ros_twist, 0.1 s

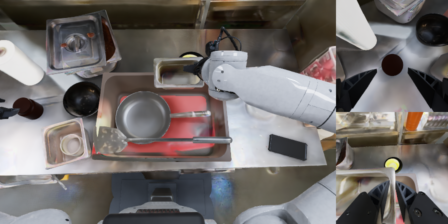R 486 -143 282, 58 3 -82, -1 -100 -4, 14. L 404 617 137, 36 -21 -91, -50 -87 0, 89. Camera 136 -13 857, 32 -2 -95, 0 -100 2

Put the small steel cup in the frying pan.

right_twist: {linear: {x: -0.037, y: -0.115, z: -0.121}, angular: {x: -0.09, y: 0.35, z: -0.05}}
right_gripper: {position: 0.000}
left_twist: {linear: {x: 0.000, y: 0.000, z: 0.000}, angular: {x: 0.00, y: 0.00, z: 0.00}}
left_gripper: {position: 0.090}
